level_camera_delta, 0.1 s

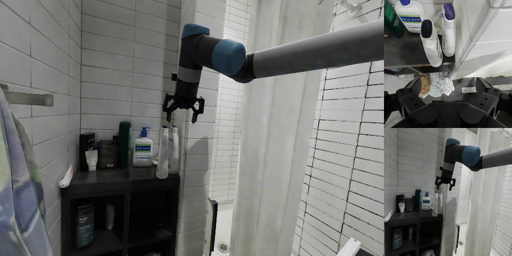R -37 28 574, -11 90 43, 96 -2 28, 85. Camera 576, 1 9 100, 100 -8 0

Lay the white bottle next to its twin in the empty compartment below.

R431494472508492505500
